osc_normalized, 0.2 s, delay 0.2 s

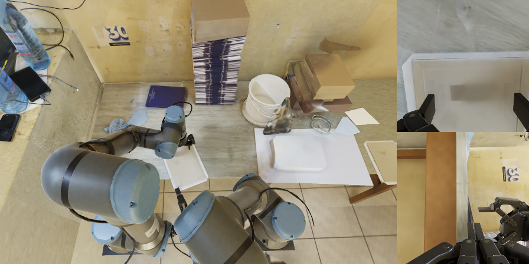R 170 92 5, 93 36 0, 0 0 100, 2. L 358 83 28, -1 0 -100, 35 -94 0, 87. Camera -132 14 1024, 51 -2 -86, -2 -100 1

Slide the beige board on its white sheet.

[0.000, 0.003, 0.000, 0.000, 0.000, 0.000, 0.64, -0.005, -0.002, -0.003, 0.000, 0.000, -0.004, -0.99]
